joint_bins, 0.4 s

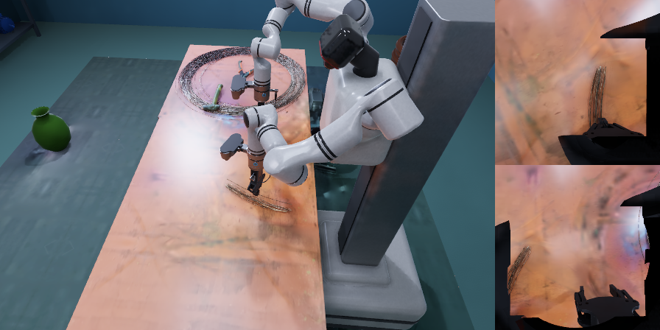R joints 64 69 -154 -103 -97 -66 251, 275 -187 112, 0 0 -100, 0 -100 0, 61. L joints -52 -111 129 81 132 92 -222, 272 76 38, -1 0 -100, -40 -92 0, 1. Camera 244 816 930, 6 -70 -71, -100 -8 0

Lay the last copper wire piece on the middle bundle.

128 128 128 128 128 128 128 254 132 123 134 117 134 117 132 0
